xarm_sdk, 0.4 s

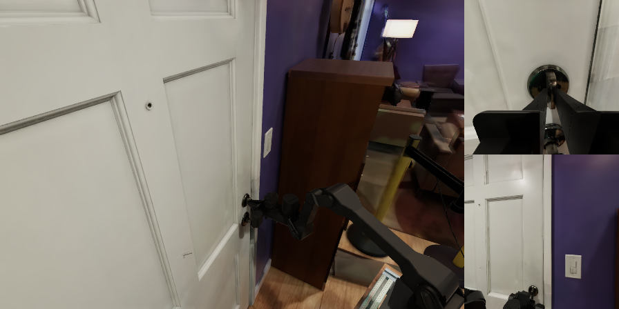R 596 -76 -73, 98 17 -3, 17 -98 -7, 8. Camera 125 483 612, 61 -60 -52, -71 -70 -3
arm.set_servo_cartesian([596.3, -76.1, -72.6, -109.2, -85.6, -60.8])
arm.set_gripper_position(78)

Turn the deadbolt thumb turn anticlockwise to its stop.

arm.set_servo_cartesian([596.6, -77.0, -72.1, -267.3, -52.0, 96.9])
arm.set_gripper_position(39)
